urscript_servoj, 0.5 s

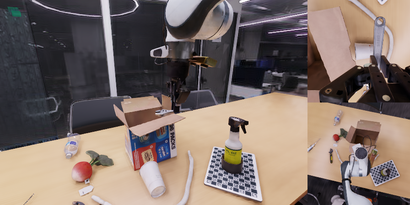R joints -5 -8 24 -124 3 120 -69, 499 171 334, 6 -1 -100, -99 9 -6, 14. Camera 70 440 512, 88 -38 -30, -40 -92 -2
servoj([-0.0893, -0.1326, 0.4124, -2.1573, 0.0504, 2.1012, -1.1957])
rq_move(214)

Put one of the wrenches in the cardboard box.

servoj([-0.0848, 0.1274, 0.4174, -1.8200, -0.0422, 1.9819, -1.2465])
rq_move(255)
